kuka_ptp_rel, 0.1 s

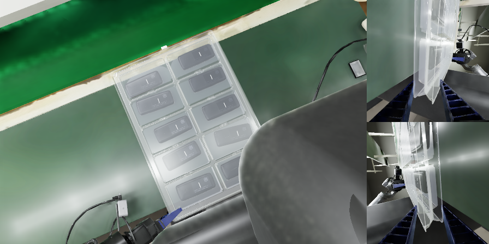R joints 24 -30 5 -77 -107 79 -134, 52 -151 20, 18 91 -37, -7 -37 -93, 45. L joints 29 28 -5 -81 107 75 135, 48 142 20, 20 -90 -38, 9 -37 92, 46. Camera 145 78 899, 14 -6 -99, -39 -92 0

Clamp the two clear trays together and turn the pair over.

R: PTP_REL {A1 -0.13, A2 -0.03, A3 0.00, A4 0.33, A5 0.02, A6 0.07, A7 -0.21}
R: GRIP(0.0)
L: PTP_REL {A1 0.04, A2 0.00, A3 0.01, A4 0.04, A5 0.00, A6 0.01, A7 0.08}
L: GRIP(0.0)
